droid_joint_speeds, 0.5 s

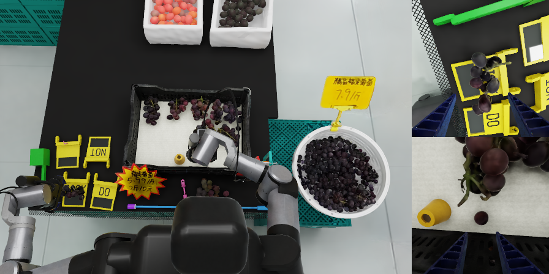R joints -62 -21 58 -79 -51 81 -26, 380 -2 86, 14 10 -99, 1 -100 -10, 42. L joints 22 69 13 -91 71 63 21, 224 572 105, 17 10 -98, 97 -19 15, 78. Camera 79 -8 1394, 29 -1 -96, 1 -100 2

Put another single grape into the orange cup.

[0.04, 0.07, 0.05, 0.19, 0.05, -0.15, -0.09, 0.58, 0.00, 0.00, 0.00, 0.00, 0.00, 0.00, 0.00, 0.25]
